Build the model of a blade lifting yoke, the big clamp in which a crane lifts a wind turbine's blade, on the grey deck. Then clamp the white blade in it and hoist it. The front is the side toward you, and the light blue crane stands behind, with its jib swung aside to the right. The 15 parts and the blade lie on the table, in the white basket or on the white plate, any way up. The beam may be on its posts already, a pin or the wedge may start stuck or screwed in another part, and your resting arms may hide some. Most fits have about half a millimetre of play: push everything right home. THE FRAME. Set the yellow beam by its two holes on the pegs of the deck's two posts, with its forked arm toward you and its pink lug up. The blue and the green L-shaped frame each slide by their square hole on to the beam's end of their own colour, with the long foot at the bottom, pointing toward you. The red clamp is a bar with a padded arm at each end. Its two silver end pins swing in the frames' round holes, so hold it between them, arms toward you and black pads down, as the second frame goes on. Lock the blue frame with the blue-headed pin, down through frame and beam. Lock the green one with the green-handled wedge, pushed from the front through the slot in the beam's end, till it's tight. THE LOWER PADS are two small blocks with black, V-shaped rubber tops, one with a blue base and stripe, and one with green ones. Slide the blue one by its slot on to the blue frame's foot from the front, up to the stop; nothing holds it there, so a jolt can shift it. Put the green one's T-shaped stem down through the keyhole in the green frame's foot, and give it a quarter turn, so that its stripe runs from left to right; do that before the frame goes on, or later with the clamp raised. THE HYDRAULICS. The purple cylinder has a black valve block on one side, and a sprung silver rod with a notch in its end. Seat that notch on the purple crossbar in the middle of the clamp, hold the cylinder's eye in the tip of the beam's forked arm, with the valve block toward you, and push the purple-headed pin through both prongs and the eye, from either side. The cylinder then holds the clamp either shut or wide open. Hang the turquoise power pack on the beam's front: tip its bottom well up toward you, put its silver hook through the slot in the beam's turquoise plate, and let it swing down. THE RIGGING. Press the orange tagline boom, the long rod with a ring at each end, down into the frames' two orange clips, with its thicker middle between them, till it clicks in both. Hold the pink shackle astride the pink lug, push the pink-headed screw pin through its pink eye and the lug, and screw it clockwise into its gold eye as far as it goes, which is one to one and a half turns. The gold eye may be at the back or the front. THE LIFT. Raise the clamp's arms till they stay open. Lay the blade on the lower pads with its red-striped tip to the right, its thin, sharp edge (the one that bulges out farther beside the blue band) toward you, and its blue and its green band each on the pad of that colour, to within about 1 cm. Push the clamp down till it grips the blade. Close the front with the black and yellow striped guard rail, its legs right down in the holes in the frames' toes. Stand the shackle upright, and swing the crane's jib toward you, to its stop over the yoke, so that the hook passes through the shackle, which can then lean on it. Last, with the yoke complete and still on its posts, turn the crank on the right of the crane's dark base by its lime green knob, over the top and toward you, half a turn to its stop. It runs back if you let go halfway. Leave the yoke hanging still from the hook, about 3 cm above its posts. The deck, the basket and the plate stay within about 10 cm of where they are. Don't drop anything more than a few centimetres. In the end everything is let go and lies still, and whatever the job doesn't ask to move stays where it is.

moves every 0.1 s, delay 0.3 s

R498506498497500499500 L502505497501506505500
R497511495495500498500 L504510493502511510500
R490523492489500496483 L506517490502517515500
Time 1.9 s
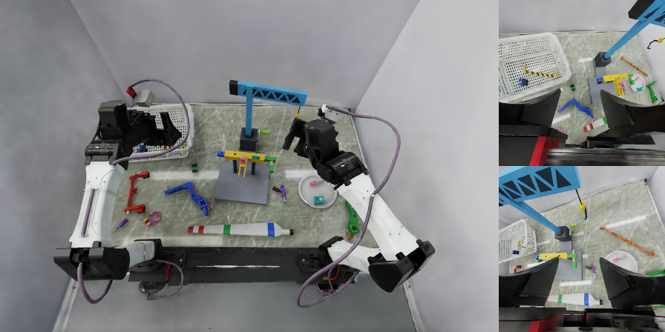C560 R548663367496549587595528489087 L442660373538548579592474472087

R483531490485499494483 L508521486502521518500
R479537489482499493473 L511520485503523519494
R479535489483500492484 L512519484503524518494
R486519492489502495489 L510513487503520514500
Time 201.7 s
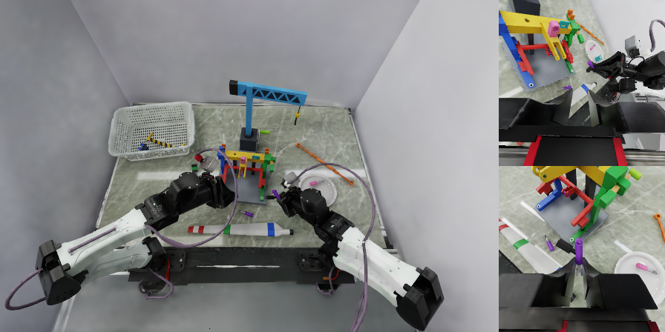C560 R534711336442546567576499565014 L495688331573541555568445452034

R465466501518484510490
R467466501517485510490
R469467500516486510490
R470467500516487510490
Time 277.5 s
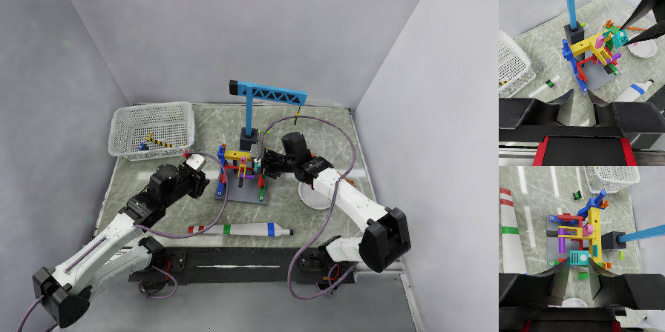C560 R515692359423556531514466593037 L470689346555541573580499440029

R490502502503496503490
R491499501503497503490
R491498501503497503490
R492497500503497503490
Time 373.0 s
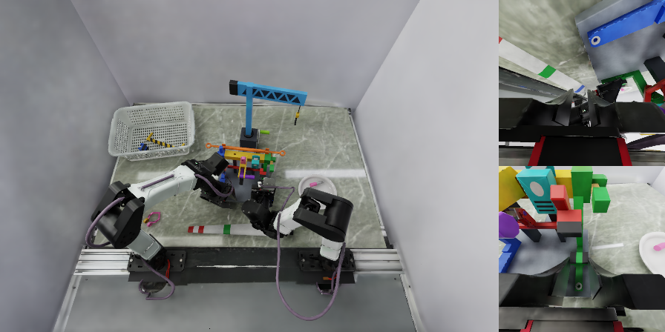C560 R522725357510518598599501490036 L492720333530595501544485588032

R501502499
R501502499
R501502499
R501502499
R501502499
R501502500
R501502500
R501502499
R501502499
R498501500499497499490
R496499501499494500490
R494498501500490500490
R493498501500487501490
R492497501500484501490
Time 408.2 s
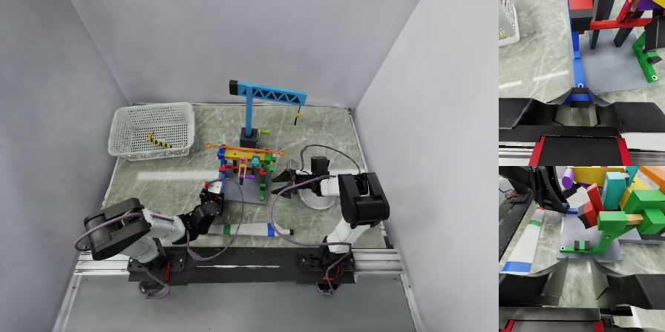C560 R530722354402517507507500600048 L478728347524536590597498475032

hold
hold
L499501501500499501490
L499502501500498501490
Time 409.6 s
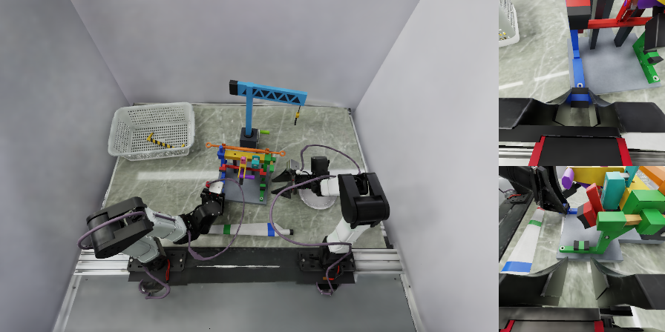C560 R530722354402517507507500600048 L478729347523536590597499476032

L500500503499497499490
L500500503499497499490
L500500503499497499490
L500500502500498499490
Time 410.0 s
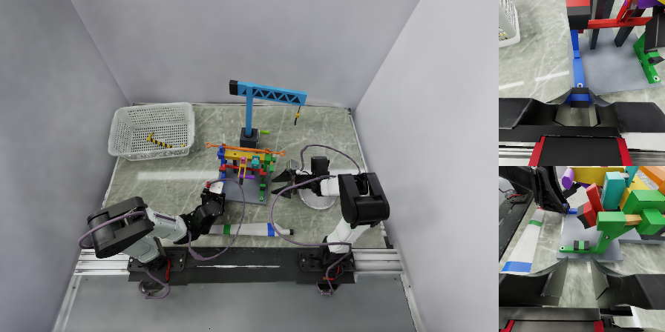C560 R530722354402517507507500600048 L478729347522536591597499476032

L500500501500500499490
L499500500500501500490
L499500499500502499490
L498500499
L497499499
L497499499
L498500499
L497500499
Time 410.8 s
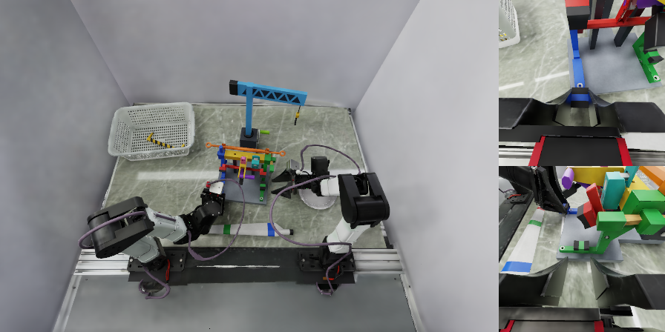C560 R530722354402517507507500600048 L478729347523536590597499475032

L497500499
L497500499
L498500499
L499501499
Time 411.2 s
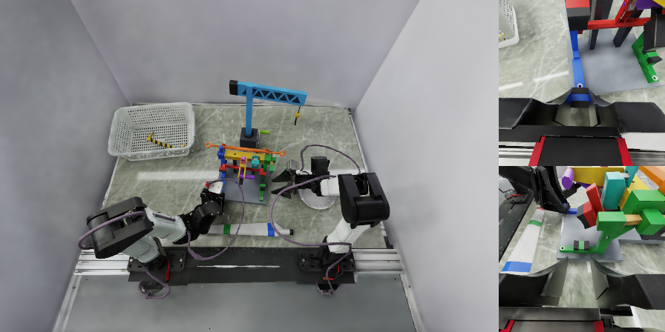C560 R530722354402517507507500600048 L478728347524536590597499475032

hold
hold
hold
hold
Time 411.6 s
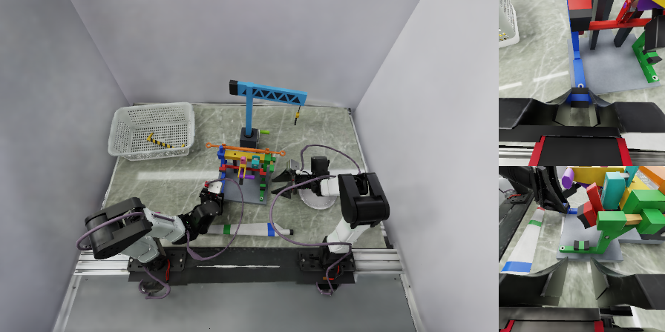C560 R530722354402517507507500600048 L478728347524536590597498475032

L501501499
hold
L502501500499500501490
hold
L502501501
L503501500
L504501500499499501490
L504501501
L503501501
L503500501
L503501501
L503501501
L503501501
L503500501
L502500501
L502500501
L502500501
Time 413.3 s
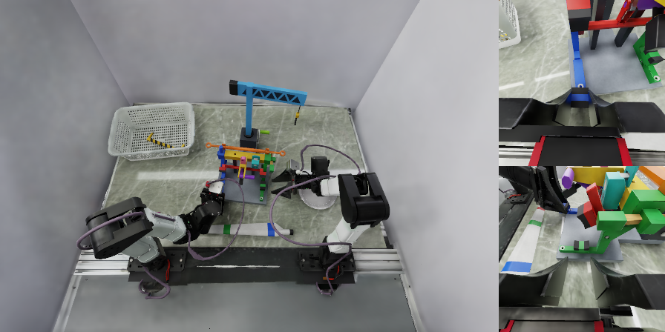C560 R530722354402517507507500600048 L478728347523536590597500476032

L502500501
L503500500
L504500500499501498490
L505500499
L505499500
L505499499499502497490
L505499499499502497490
L505499499499502497490
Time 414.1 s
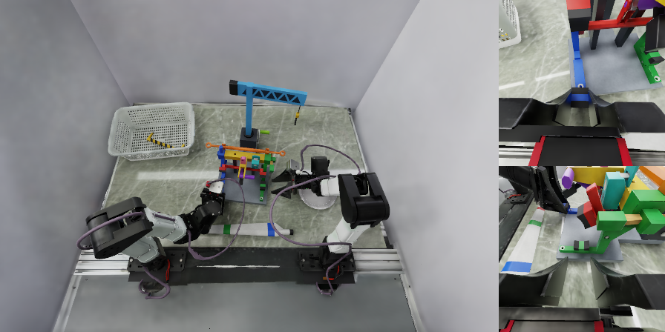C560 R530722354402517507507500600048 L478728347522536590597500476032

L505499499499502497490
L505499499499502497490
L505499499499502498490
L504499499
L504499499
L502499500
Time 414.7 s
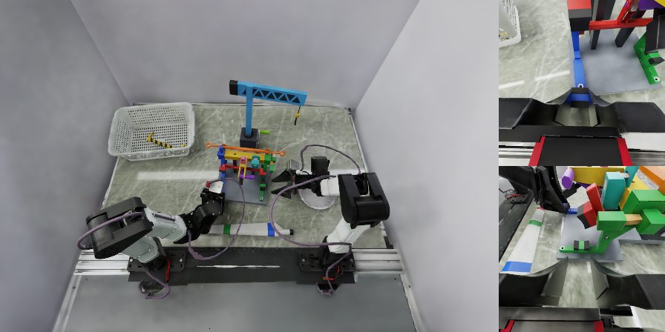C560 R530722354402517507507500600048 L478728347522537590597499477031

hold
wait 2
L501499501500500500490
L500499502501498500490
L500499503501497500490
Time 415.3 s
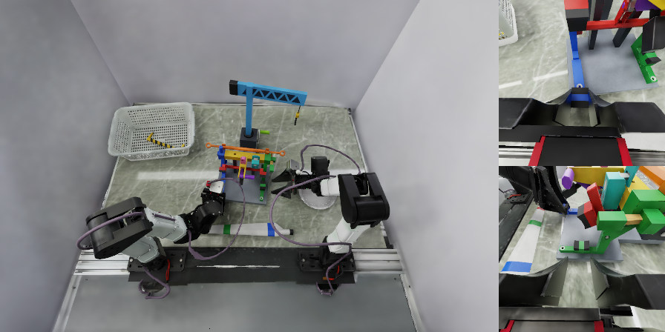C560 R530722354402517507507500600048 L479728347524537590597498475031

L500499504501496499490
L499499505501495499490
L499500506501494499490
L499500507501493499490
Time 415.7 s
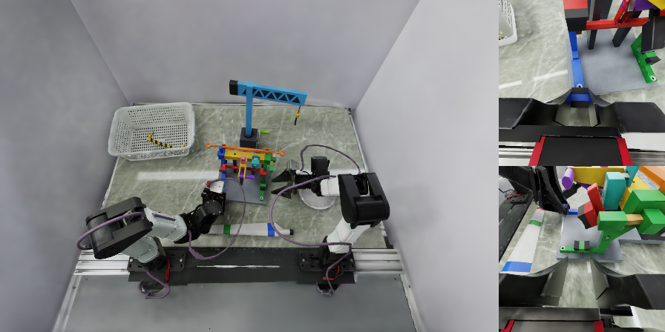C560 R530722354402517507507500600048 L479728347524537590597498475031

L499500507501493500490
L498500507501492500490
L498500506501492500490
L498501506501493500490
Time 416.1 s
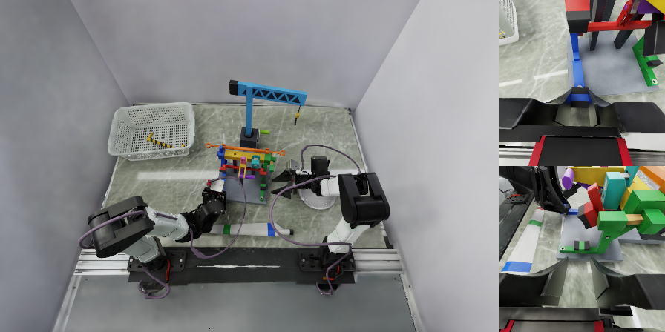C560 R530722354402517507507500600048 L480728348521537590598498478031

L498500505502494500490
L498501504502495500490
L498500503502496500490
L498500502501497500490
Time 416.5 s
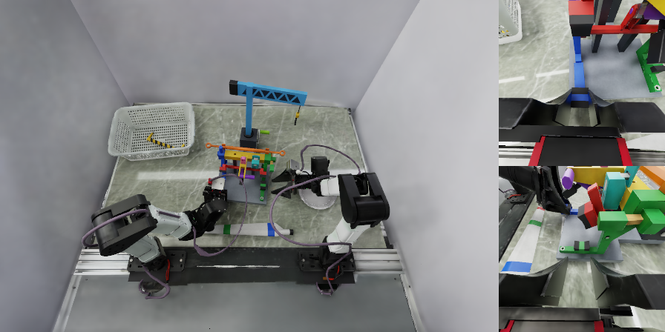C560 R530722354402517507507500600048 L480728349516538591599498483031

L498500502501497500490
L498501502501497500490
L498501502
L498500501
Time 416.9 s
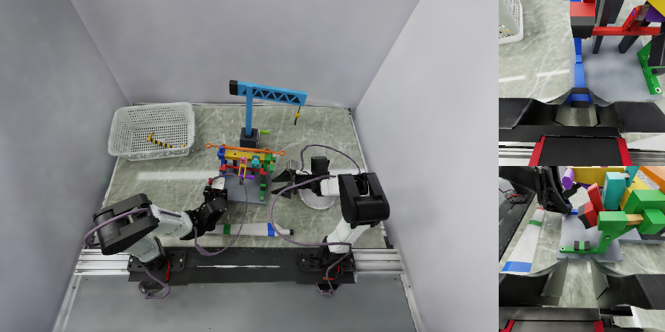C560 R530722354402517507507500600048 L480728350515537592599498485031

L498500500
L498500499
L498501499
L498500500
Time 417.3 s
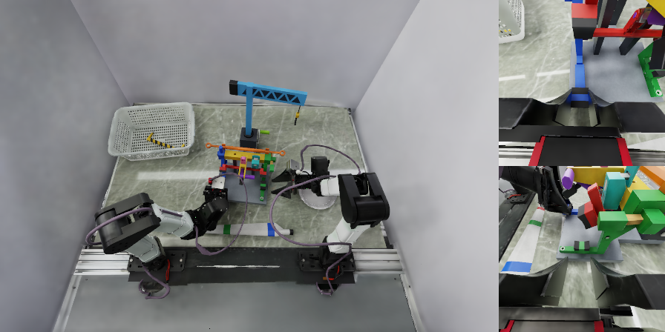C560 R530722354402517507507500600048 L480728350514537592599497487031

L498500500
L498501500
L498500500
hold
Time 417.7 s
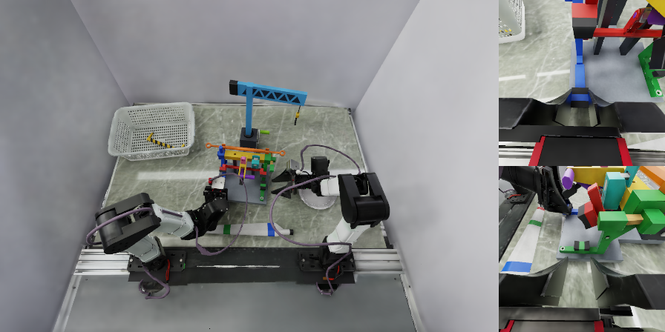C560 R530722354402517507507500600048 L480728350513537592599497487031

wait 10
L498500503
L497500506
L498500506501499501490
L500500507
L501500508
L501500511
L501499512
L503499513
L505499513500500500490
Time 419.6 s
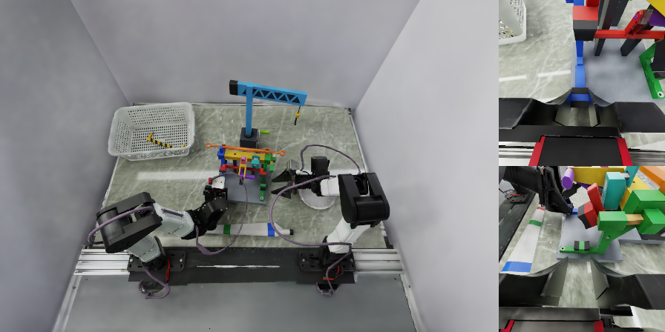C560 R530722354402517507507500600048 L479728351512536593599498488031

L506499511
L506499512
L506499513
L506499512
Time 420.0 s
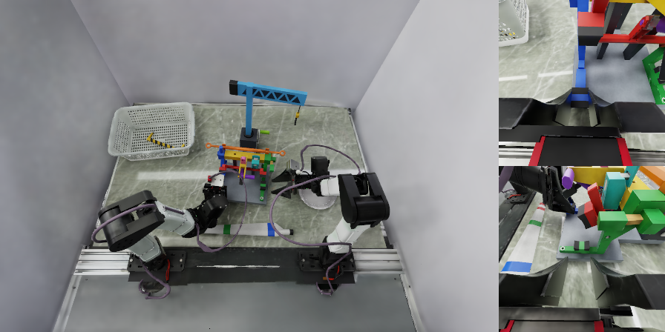C560 R530722354402517507507500600048 L479728354511535593599498489031

L506499513
L506499514
L506499513
L506499514
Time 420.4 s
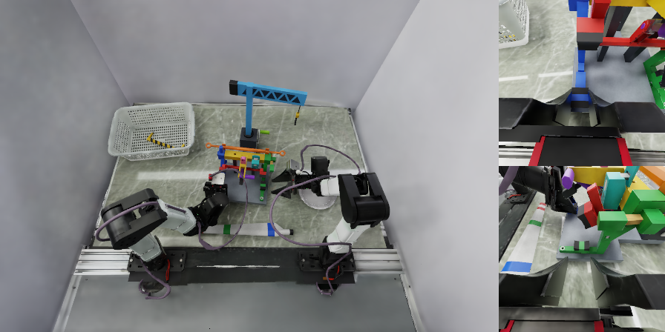C560 R530722354402517507507500600048 L479728356510535593599498490031

L505499514
L505499513
L505499513
L505499514
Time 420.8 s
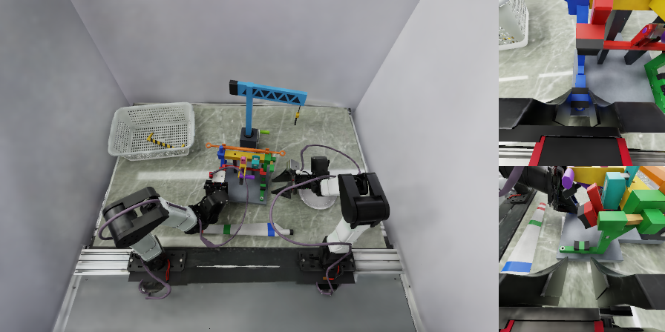C560 R530722354402517507507500600048 L479728357510535593599499489031

L505499513
L505499514
L505499515
L505499513
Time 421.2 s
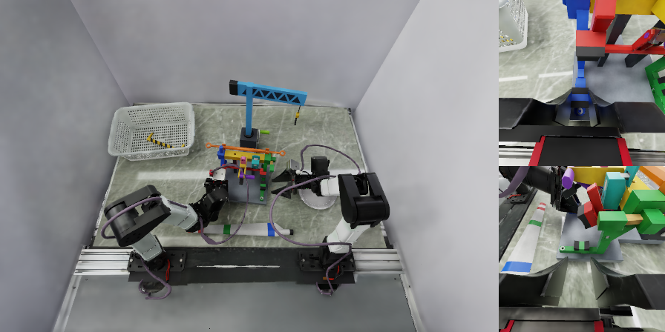C560 R530722354402517507507500600048 L479728360511535593599498489031

L505499514
L504499514
L504499514
L504498514
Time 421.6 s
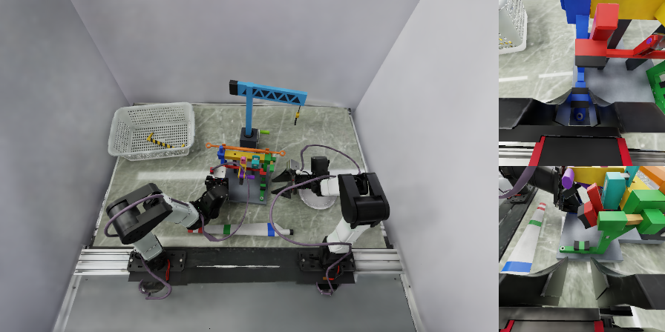C560 R530722354402517507507500600048 L479728362510535593599498489031

L504498514
L504499512
L504499510
L503499508
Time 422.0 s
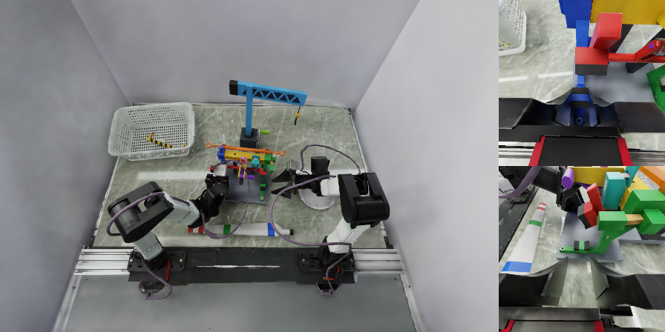C560 R530722354402517507507500600048 L480728364511536593599498489031

L503499508
L503499507
L503499506
L503499503
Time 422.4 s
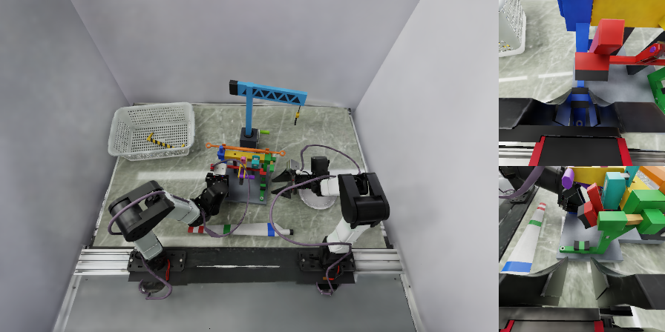C560 R530722354402517507507500600048 L480728365511536593599498489031

L503499502
L502499502
L500500500
L500500500500500500490
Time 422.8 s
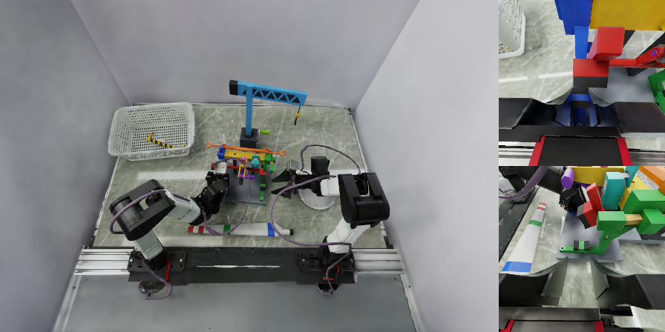C560 R530722354402517507507500600048 L480728366511536593599499489031

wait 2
R504499500500502500500 L500500500500500500519
R509499500500504499500 L500500500500500500519
R519495499501508499500 L500500500500500500519
R530491499501512498500
R539488499502516498494 L501499498
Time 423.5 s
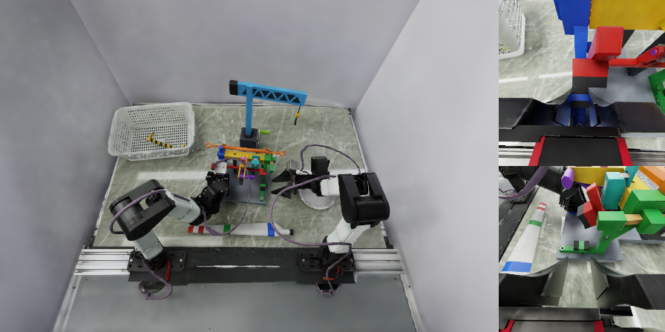C560 R530722354402517507507501600048 L480728366511536593599499489040

R543487499502517497494 L501499498
R537492497501515497495 L501499498
R537493496500515497500 L501498495
R537494495500516497500 L501498491
